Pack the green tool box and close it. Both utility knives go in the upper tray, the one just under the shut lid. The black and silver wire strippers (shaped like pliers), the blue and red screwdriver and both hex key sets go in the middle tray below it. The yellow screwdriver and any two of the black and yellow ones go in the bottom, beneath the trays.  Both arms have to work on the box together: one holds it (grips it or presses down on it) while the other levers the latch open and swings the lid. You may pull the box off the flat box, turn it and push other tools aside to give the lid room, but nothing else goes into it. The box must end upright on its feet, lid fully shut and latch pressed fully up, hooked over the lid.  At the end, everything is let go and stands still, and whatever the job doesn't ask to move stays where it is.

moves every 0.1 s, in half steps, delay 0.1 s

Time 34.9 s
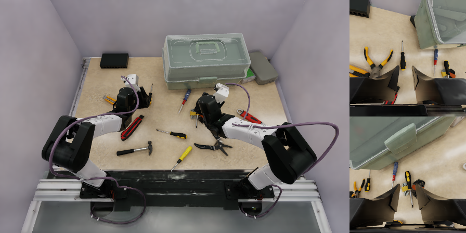C561 R532687373510548587590533472045 L459686382521542588595472491039

R408514576495526471500 L446470393466510524500
R434510556496524473500 L447472391464512524500
R457504540496520475500 L450464394467512522500
R487502514496516480500 L459458412473512518500
R507500498497512484500 L467456425478510514500
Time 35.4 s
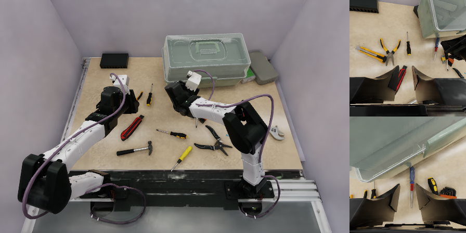C561 R511690389523547585590522463045 L449676366520555581598481489039

R515500488498510487500 L480476447484508509500
R512496489499508489500 L490490463487506506500
R509496492501506492500 L497496478490504505500
R504494493502506494500 L500490487495504502500
R501494496501504496500 L500482494
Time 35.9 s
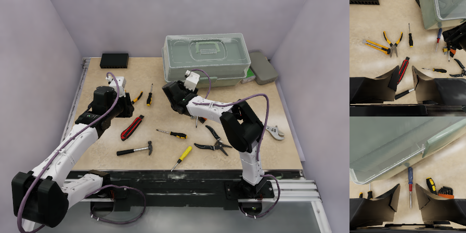C561 R513691389528547584590517460045 L446674359519563576598485487039

R501494498 L501480498
L502480501
L500484500
L501490498
L501494498
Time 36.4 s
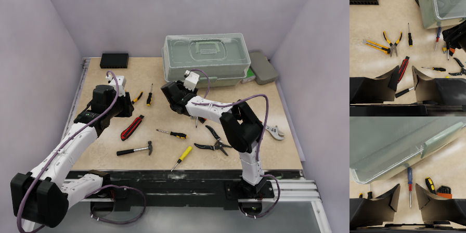C561 R513690388530546583590516459045 L446672358520563575598485486039

hold
hold
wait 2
R502528507500496500500
R506556515500494500500
R506574519500492500500
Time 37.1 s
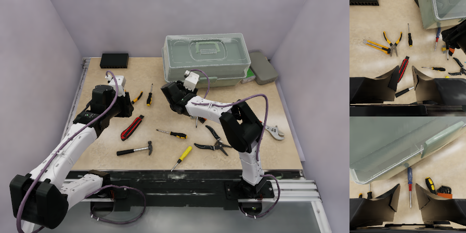C561 R512691389529546584590518459045 L446672358520563575598485486039

R509586516498490499500
R507572515498490499500
R506550519501492503500
R502532518501494503500
R502524511501494504500
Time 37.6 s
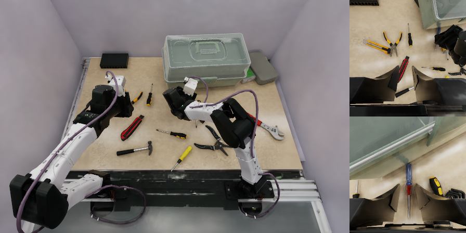C561 R513703391528545585591516461045 L446672358520563575598485486039

R506524508499494502500
R506524506497494501500
R509528505497494501500
R510532501496494499500
R510532501496496499500
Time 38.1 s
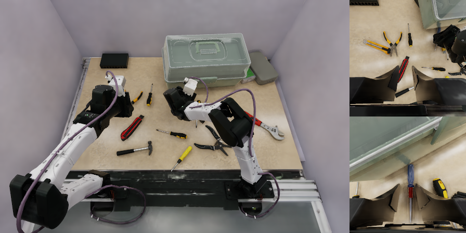C561 R512705392527545585591517462045 L446672358520563575598485486039

R508530501496496499500
R508524501496496501500
R509524499496496501500
R510524497494496498500
R510524497494496498500
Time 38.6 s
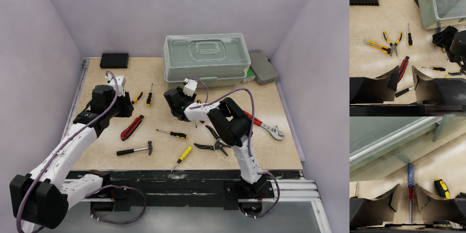C561 R512706393527544586591518462045 L446672358520563575598485486039

R510524497494496498500
R510524497494496498500
R510524495494496498500
R510524495492496497500
R509522492492496497500
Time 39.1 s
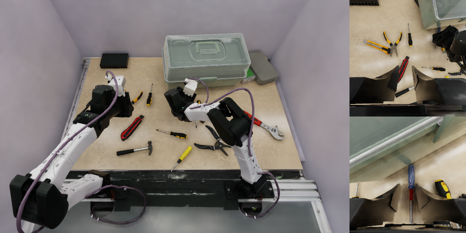C561 R512706394526543587591520463045 L446672358520563575598485486040

R510524491491496497500
R510524489491498497500
R508524488489498496500
R508514488489498496460
R509504486489498496460
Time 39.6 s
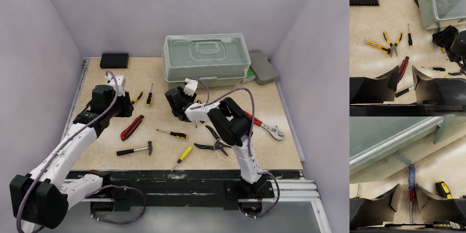C561 R513706394525543587591520464038 L446672358520563575598485486040

R506500487491498497470
R504498489492498497481
R504500489492498497481
R504500489492498497481
R504500489492498497490
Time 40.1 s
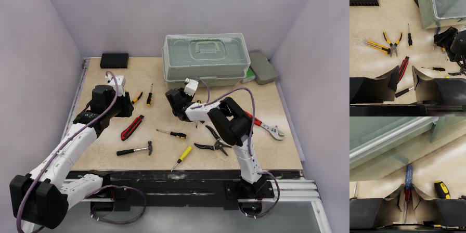C561 R513707394526543586591519463021 L446672358520563575598485486040

R504500489492498497490
R504498489492498497490
R504498489492498497490
R504498489492498497490
R504500489492498497490
R503498491494498498490
R503498492
R502498494
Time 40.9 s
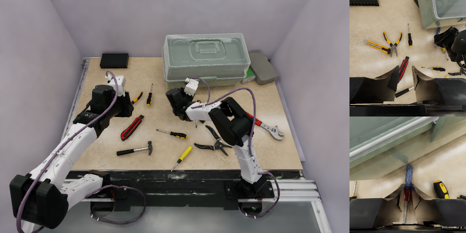C561 R513707393525545586592518464020 L446672358520563575598485486040

R501500496
hold
hold
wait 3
R493500485
R486500468
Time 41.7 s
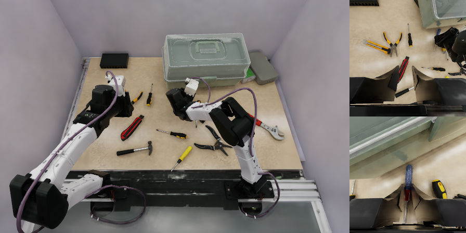C561 R514707392525546585592517464020 L446672358520563575598485486040

R483492456
R479484450
R479448450
R483412456
R530400474501498504490
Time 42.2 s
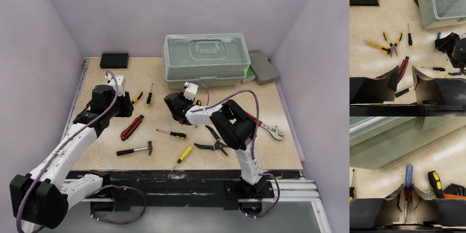C561 R513706384526549583592513464020 L446672358520563575598485486040

R572390495502498511490
R616412513501494515490
R644434531499492515490
R651456539497486514490
R637460543500480517490
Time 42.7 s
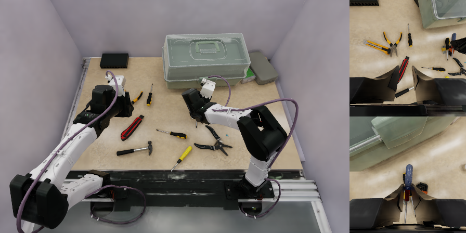C561 R535698378525558577592510462020 L446672358520563575598485486040

R625452547504474518490
R622444552509470518490
R624440558524466510490
R628440557535462504490
R631442556543460498490
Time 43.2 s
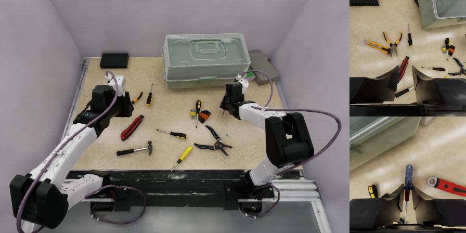C561 R569700378517569570593513465020 L446672358520563575598485486040

R634434565549458494490
R637422575554458491490
R640420578557458488490
R620438575551460486490
R603456576548460485490
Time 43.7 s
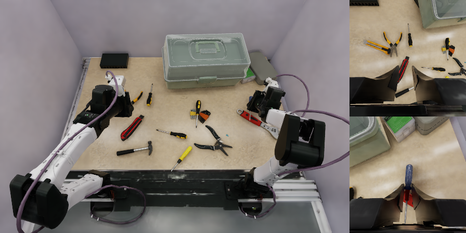C561 R600700378506562578595519477020 L446672358520563575598485486040

R564468585544466483490
R539476596543472481490
R519478593541478480490
R513484585536486483490
R512490570529490484490
